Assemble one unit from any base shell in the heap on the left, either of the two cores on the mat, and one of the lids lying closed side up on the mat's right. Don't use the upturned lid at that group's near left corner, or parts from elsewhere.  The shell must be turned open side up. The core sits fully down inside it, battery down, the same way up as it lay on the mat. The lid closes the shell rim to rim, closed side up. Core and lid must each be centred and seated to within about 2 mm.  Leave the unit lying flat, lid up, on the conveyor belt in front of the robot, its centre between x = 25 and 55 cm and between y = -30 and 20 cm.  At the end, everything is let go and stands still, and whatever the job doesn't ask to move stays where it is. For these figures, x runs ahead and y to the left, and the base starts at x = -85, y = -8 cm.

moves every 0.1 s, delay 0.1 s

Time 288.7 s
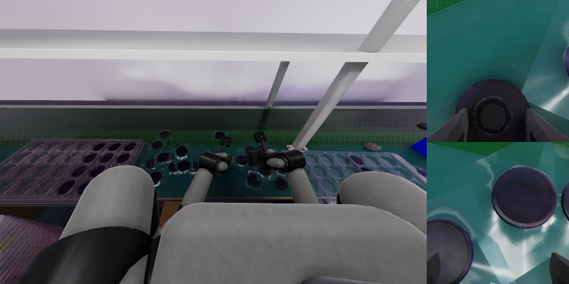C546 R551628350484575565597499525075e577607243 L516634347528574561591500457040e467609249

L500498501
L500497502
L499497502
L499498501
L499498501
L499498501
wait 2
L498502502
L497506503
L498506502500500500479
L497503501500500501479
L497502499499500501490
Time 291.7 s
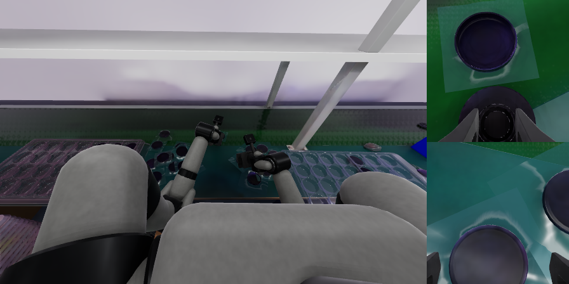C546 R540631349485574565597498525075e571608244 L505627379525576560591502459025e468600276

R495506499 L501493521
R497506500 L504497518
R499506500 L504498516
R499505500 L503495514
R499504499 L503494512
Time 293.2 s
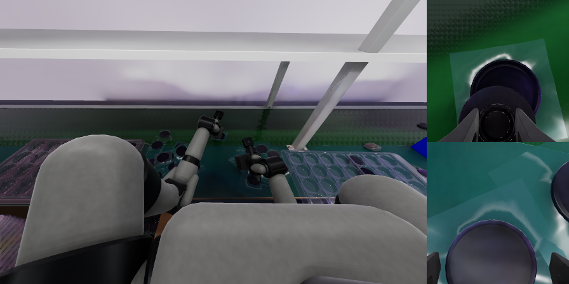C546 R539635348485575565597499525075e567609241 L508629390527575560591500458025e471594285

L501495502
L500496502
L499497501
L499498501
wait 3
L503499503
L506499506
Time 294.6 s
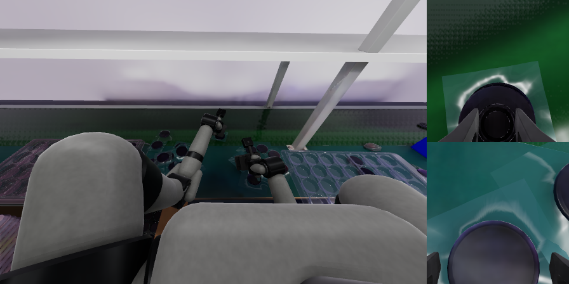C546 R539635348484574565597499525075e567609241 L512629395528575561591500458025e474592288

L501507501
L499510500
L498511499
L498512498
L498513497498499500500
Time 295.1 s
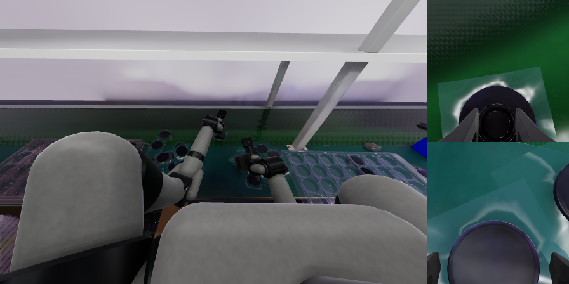C546 R539635348484574565597499525075e567609241 L512631396528574562591501458025e475591289

L498516495
L498516494497499501500
L497516491497500502500
L496515489497500501500
L495513487
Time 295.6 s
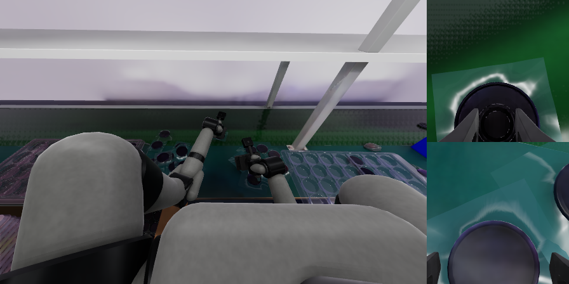C546 R539635348484574565597499525075e567609241 L512634396528574561591500459025e475592288

L494514484497500501500
L497509490497500501500
L500503497498500501500
L502500501
L504496504500500500500
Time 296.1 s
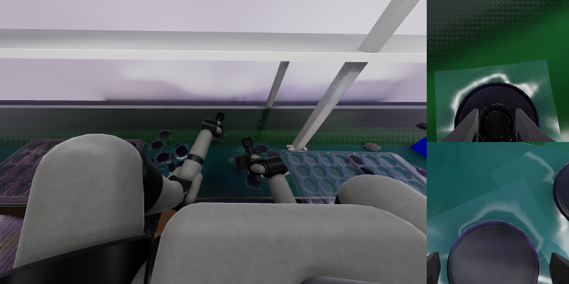C546 R539635348484574565597499525075e567609241 L511634395527574561591501459025e474593287

L504499501
hold
hold
hold
R500501500 L500501499499500500516
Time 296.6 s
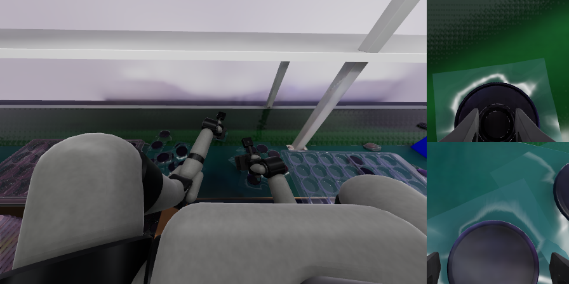C546 R539635348484574565597499525075e567609241 L512634395528574561591500459025e475592288

R500503500 L501500499499500500516
R500503500499500500476 L500500500500500500511
R500501499499500500476
R500499500500500500486
R500498500500500500490
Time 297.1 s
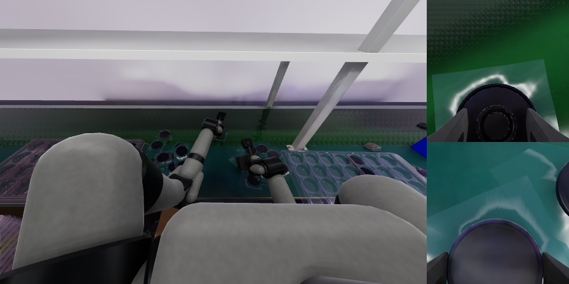C546 R539637349485575565597499525063e567609242 L512634395527574561591501459040e474592288

R500499500500500500490
R500499500500500500490
R499487504 L496488498
R497475508 L492476496
R492472520 L483472493
R488475530 L476477489
R490484527 L475485488
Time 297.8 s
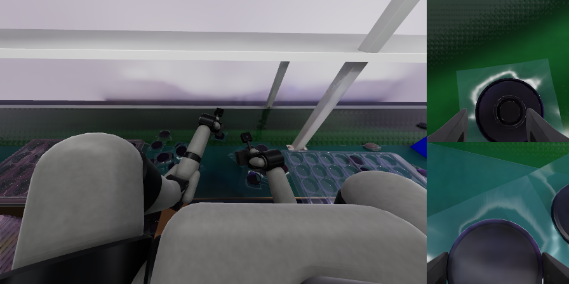C546 R537630353484575564597499525063e565609248 L507625394526574562591502459040e471593287

R488486527 L474489487
R487487530 L474489484
R486485531 L473488485
R485488531 L472491483499499499500
R481493531500502500490e475490527 L473494479499498499500
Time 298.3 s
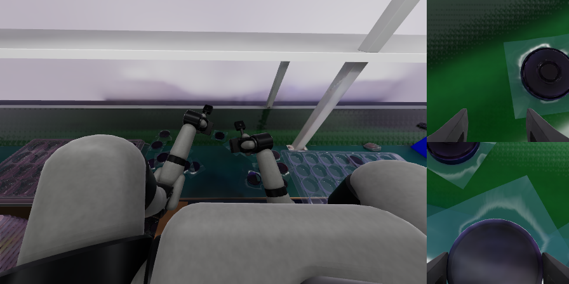C546 R530625368484575564597499525063e558605264 L490618387525574563592502461040e459595281

R480495530e474489524 L475495479499498499500
R476494530 L476497479499498499500
R478496527 L477497480499498498500
R482497523 L479498481
R488496518 L487500485499500499500e486500488
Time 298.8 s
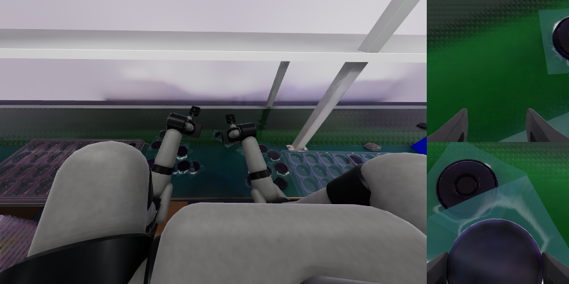C546 R520627381485576563597499524063e548601275 L476616378522574564594501466040e452598274

R491496515 L492499489
R494499514e486493507 L492497492500499500500
R495499513e486494505 L492497493
R493499510 L495498494
R494500507 L496499494
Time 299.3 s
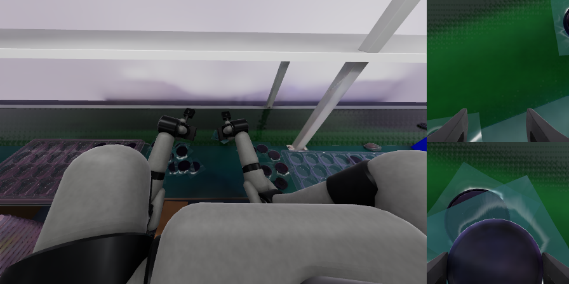C546 R516627387486576564597499524063e543598279 L472616375521574564595501467040e449598270

R498498507 L498497495
R497498508 L502498496
R496499508 L504498497
R497499508 L503499498
R499497506 L504499498
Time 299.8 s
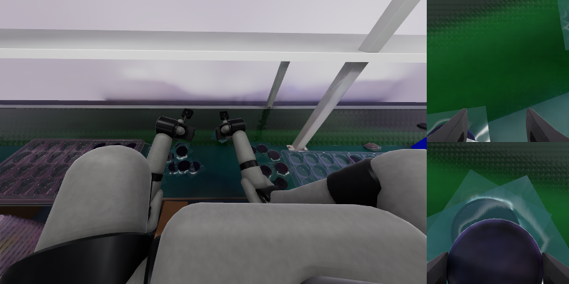C546 R514628390485576564597499524063e542596281 L470616374520574564595502468040e448598269

R501497503 L504498498e495496500
R501497502 L502498499e495496500
R501497502 L497498501
R501497502 L497498501
R501497502 L501498501
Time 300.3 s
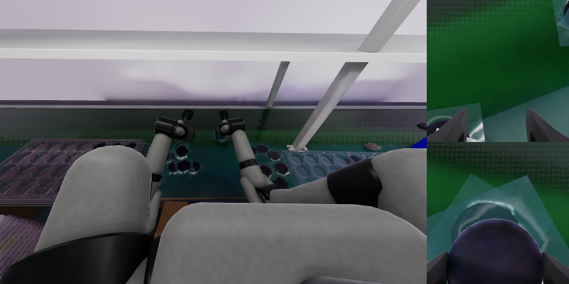C546 R514628390485576564597499524063e541596282 L471617373522575563594500467040e447598268

R500497501 L501498501
R499498501
hold
hold
hold
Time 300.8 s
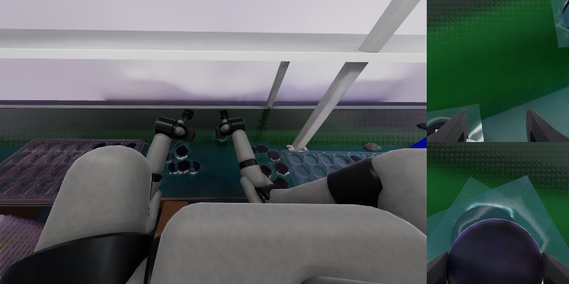C546 R514628391485575564597499523063e541595282 L472616373522574563594500466040e447598268

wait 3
R498499503
R495499506
R493498508
R493497509
R495499508
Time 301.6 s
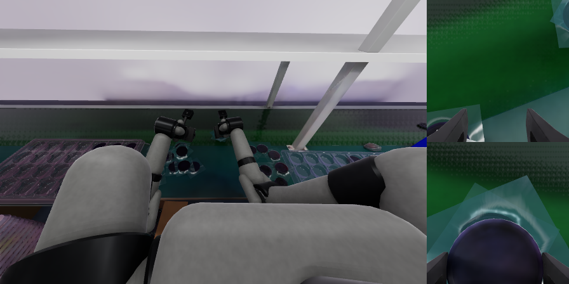C546 R512629393485575564597500524063e540594284 L472616373522574563594500466040e447598269

R496500507
R497503504
R500505502e493499498
R501507501e494500497
R498510499
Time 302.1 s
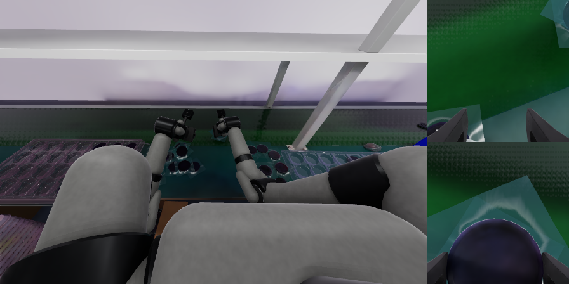C546 R511630396486575565597498523063e538592286 L472616373522574563594500466040e447598269

R499512497
R501512496
R501513496498501500490
R501517494497501499490
R502515491497501499490
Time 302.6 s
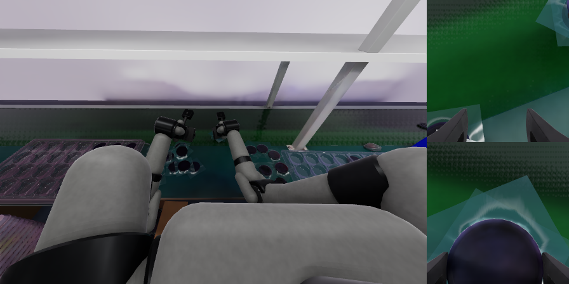C546 R511634396485575565597499523063e537593285 L472616373522574563594500466040e447598269

R503513489497500499490
R503513486497500499490
R505513483496500499490
R504508489497500499490
R502503497498500499490
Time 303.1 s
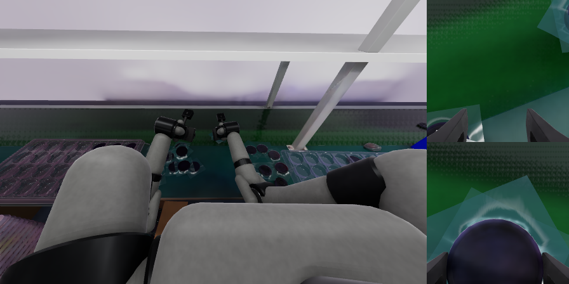C546 R511634394485574565597499523063e537593284 L472616373522574563594500466040e447598269

R501499502499500499490
R500496506500501500490
R500497504
hold
hold
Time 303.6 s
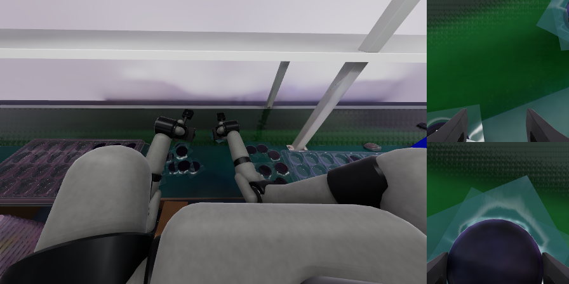C546 R511634395486575564597499523063e537593284 L472616373522574563594500466040e447598269

hold
R501499500500500500515
R501499500500500500515
R501499500500500500511
hold
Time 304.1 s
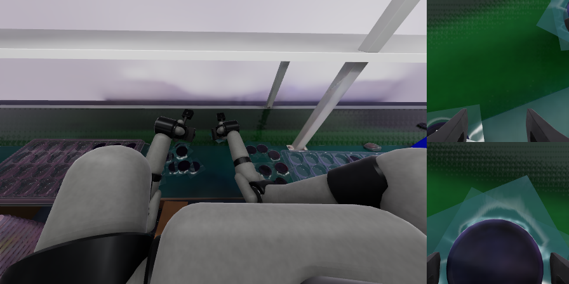C546 R511634395486575564597499523075e537593284 L472616373522574563594500466040e447598269

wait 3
R501487497
R502476495
R502470489
R502473482
R504482482
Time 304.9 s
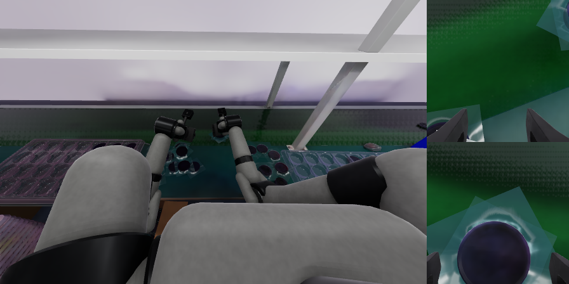C546 R512622392485574566597499523075e537594283 L472616373522574563594500466040e447598269

R504491485
R501497491
R499500496
R499501498
R499501498
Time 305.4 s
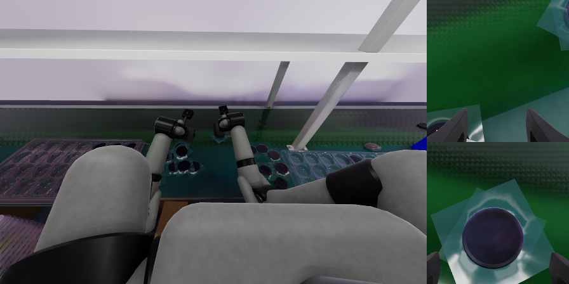C546 R513620389486575565597499522075e538595281 L472616373522574563594500466040e447598269

R499501498
R499501498
R499501498
R499500498
hold
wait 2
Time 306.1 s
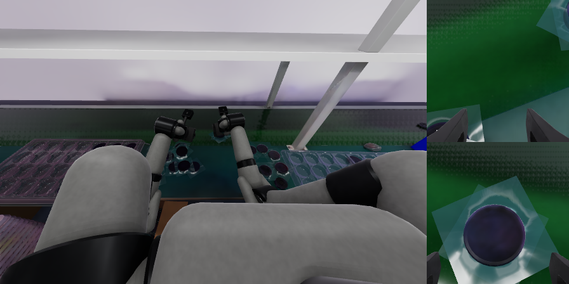C546 R513620388486575565597499523075e538596281 L472616373522574563594500466040e447598269

hold
hold
hold
hold
hold
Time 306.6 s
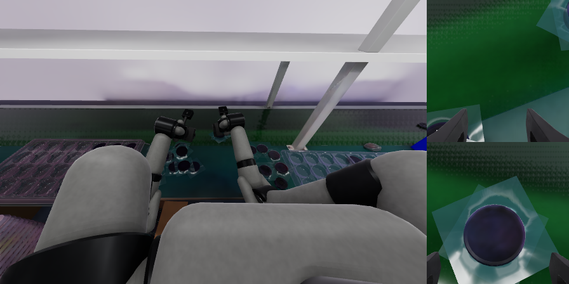C546 R512620388486575565597499523075e538596281 L472616373522574563594500466040e447598269

hold
hold
hold
hold
hold
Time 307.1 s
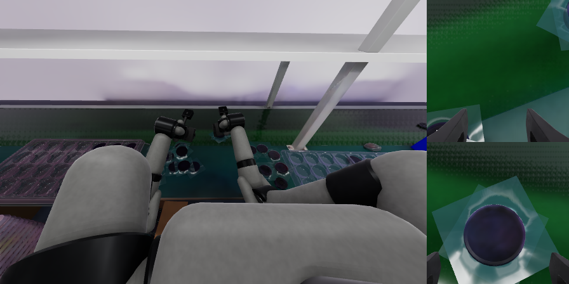C546 R512620388486575565597499523075e538596281 L472616373522574563594500466040e447598269

done
